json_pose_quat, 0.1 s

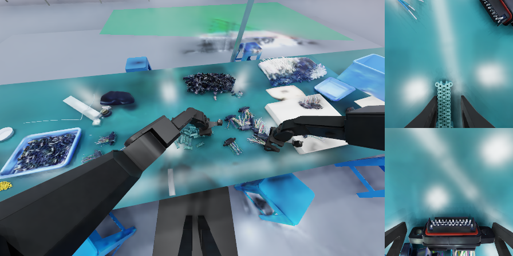R 467 -441 20, -3 -5 -100, -85 52 0, 99. L 538 -86 14, -2 -45 -89, -100 3 1, 27. Base. Camera 219 25 628, 50 0 -87, 0 -100 0
{"right": {"position": [0.467, -0.441, 0.020], "rotation": [0.026, 0.490, -0.871, 0.016], "gripper": 0.099}, "left": {"position": [0.538, -0.086, 0.014], "rotation": [0.169, 0.679, -0.697, 0.158], "gripper": 0.027}, "base": [0.000, 0.000, 0.000]}

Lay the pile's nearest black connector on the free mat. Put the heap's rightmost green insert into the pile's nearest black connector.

{"left": {"position": [0.539, -0.085, 0.014], "gripper": 0.026}}
